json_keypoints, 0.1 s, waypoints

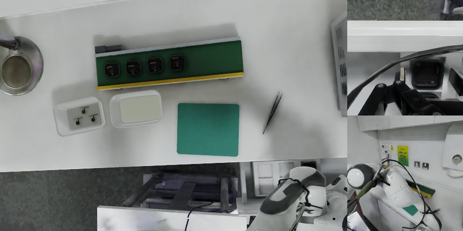R 282 -526 -139, 0 0 -100, -8 100 0, 68. Camera 549 -210 917, -1 17 -99, 0 -99 -17
{"arm": {"points": [282.0, -525.3, -19.2, 285.3, -569.5, -139.1, 278.6, -481.8, -139.3]}}

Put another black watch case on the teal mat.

{"arm": {"points": [281.8, -524.2, -17.7, 284.3, -567.9, -137.8, 278.5, -480.2, -137.6]}}
